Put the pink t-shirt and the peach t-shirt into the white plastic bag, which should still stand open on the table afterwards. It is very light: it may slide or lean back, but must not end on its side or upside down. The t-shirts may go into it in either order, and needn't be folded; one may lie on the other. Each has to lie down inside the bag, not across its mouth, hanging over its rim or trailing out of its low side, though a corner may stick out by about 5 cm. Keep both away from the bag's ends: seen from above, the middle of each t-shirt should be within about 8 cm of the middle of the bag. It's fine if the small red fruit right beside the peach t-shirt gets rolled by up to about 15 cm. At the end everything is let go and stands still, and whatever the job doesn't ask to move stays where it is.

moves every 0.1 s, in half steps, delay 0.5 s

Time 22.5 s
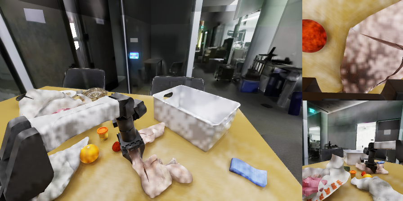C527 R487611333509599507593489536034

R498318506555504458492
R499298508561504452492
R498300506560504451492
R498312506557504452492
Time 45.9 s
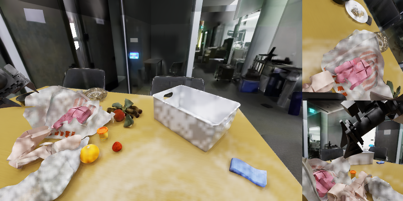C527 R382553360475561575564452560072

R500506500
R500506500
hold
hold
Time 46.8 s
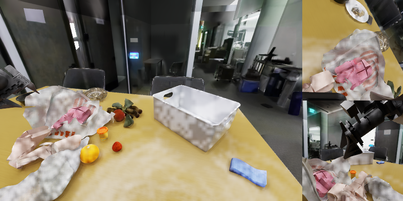C527 R382554360475562575564452560072

R485534457495452465500
R480534448496438457500
R480542439495428450500
R484550435493422445500
R486556436490420442500
R486558436488418441500
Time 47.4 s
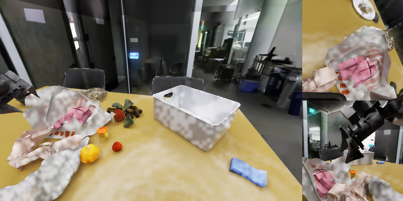C527 R382559358474566570556451567072

R487560434488416441500
R490560431488416441500
R493558430488418441500
R493552434489420443500
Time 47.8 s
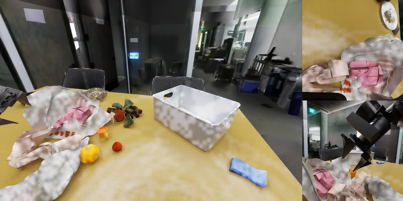C527 R378566351469575558519445581072

R495544444492432451500
R502538453494442456500
R508522466499458467500
R510510476499470476500
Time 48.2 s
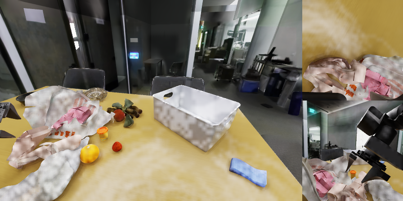C527 R373576342472587541471452583072

R510500487502482486500
R512496492502490490500
R512496492501494492500
R510496491500496494500
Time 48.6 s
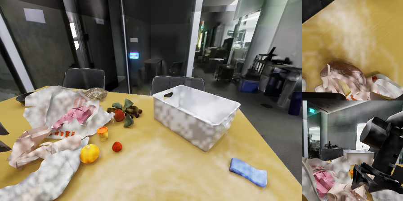C527 R369584334480594527437466570072

R510496491500496494500
R510496491500496494500
R508496492500496496500
R504498495
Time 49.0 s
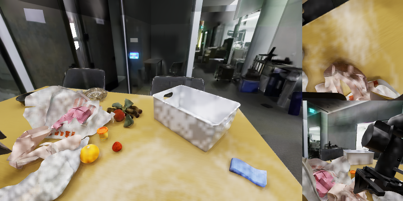C527 R369586333483595526429470564072

hold
hold
hold
hold
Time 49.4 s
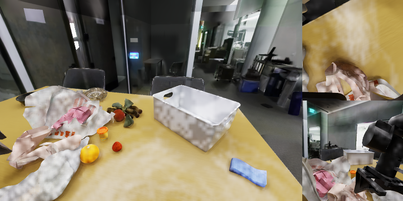C527 R370585332484595526428471563072

hold
R502504501496500498500
R504510502495498496500
R512524503488496493500
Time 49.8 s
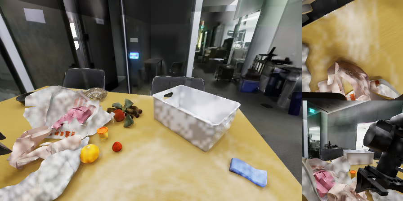C527 R371585332485596525427472562072

R517536505481494488500
R521554507474492485500
R523566507469492481500
R517566507474492485500
R513562505479492489500
R506560507486494496500
R502564505488496497500
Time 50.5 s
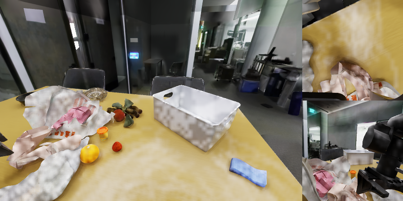C527 R373588331489597521424478561072

R496568509491498501500
R496572509493500501500
R496568509493502501500
R500564506494504500500
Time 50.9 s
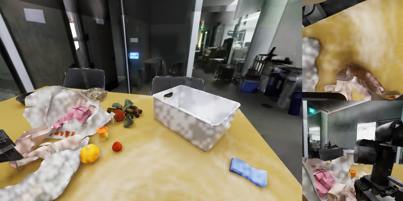C527 R376596332497600510421492560072

R506558500490504498500
R501542507494504500500
R497526512497504501460
R496518514499504502460
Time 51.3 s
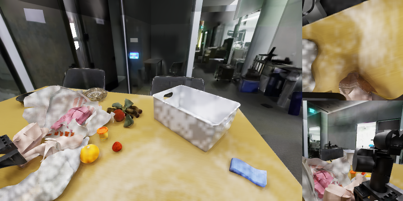C527 R375602333496600509419492558072

R498518510499504502460
R499518508497504501461
R500518506497504501483
R499516508
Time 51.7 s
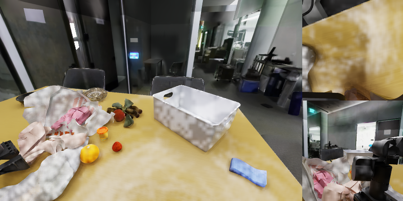C527 R376609332498600506419495558066

R500510506
R499504502
hold
hold
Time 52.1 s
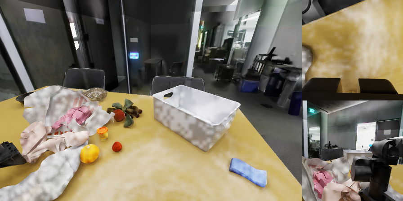C527 R375609332498600506419495558001

hold
hold
hold
hold
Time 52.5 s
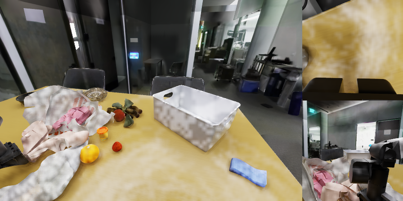C527 R376611333498600506420495559000

hold
hold
hold
hold
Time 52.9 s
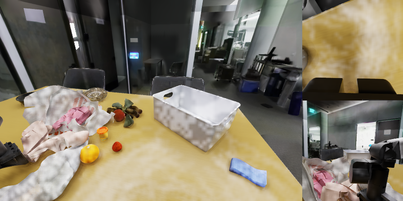C527 R376611333498600506420495560000

hold
R500494500500500500514
R498488499500500500506
R499470497500500500508
R498454495
R499430497502500501516
R501416498504502502509
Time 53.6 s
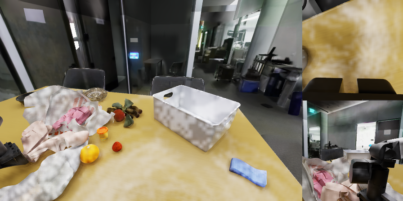C527 R376611333498600506420495560000

R511414505507508503524
R520416510511512505517
R532426522518520508529
R540428534523524512518
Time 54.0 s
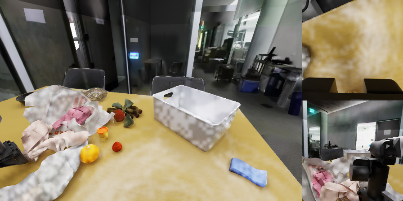C527 R376609333498600505420495560009

R539436536527524513523
R532436542531522513511
R521446537528516512511
R514456530523512507500
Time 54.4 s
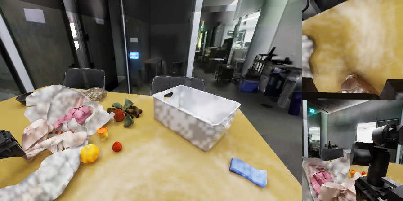C527 R376597336495599510423489562042

R509466519517508505500
R506472511512504503500
R506474507510504502500
R507474505508502501500
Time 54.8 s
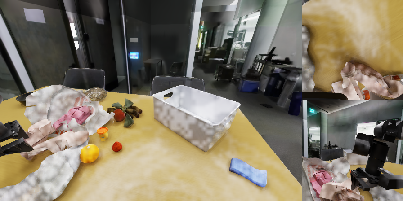C527 R382591340491598520431480570071

R505474504508502501500
R505474504509502499500
R505476504509502499500
R503478503508502501500
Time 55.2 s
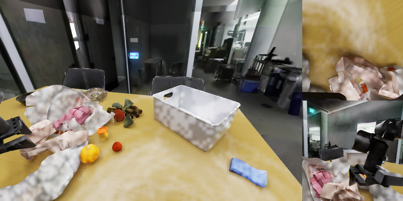C527 R382589343490596525434475571072

R502486501
R499494502
hold
R497504501
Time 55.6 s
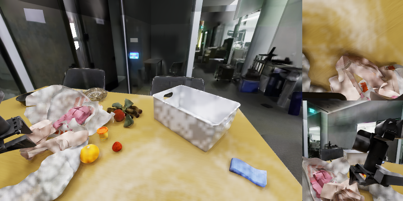C527 R383588343490596526435474571072

R497506501
R498506499
R498506499
R498506499
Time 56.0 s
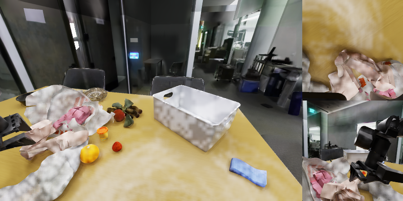C527 R383585343490595529435471571072

R498506499
R501506498
R501506498
R498504499497504501500
R498504499498508504500
R495500502499522513500
R492496503500536520500
R484492506502556531500
R478486510505572541500
